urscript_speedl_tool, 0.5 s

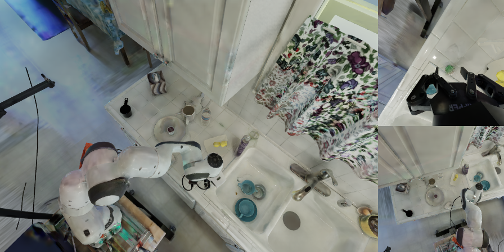R 102 1164 250, -2 100 -2, 11 2 99, 70. Camera 1438, 0 89 45, 100 0 0

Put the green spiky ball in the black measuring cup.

speedl(in_tool([-0.011, -0.001, 0.053, 0.00, 0.00, 0.00]), a=5)
rq_move(53)
